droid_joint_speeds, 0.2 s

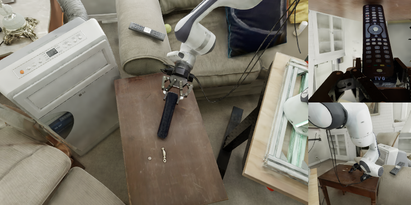R joints -51 70 38 -110 35 122 -148, 479 134 125, -8 97 -21, -100 -9 0, 50. Camera 378 522 890, 19 -41 -89, -90 -43 0

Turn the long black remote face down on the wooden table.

[0.04, -0.08, -0.03, -0.10, -0.24, 0.49, 0.14, 0.89]
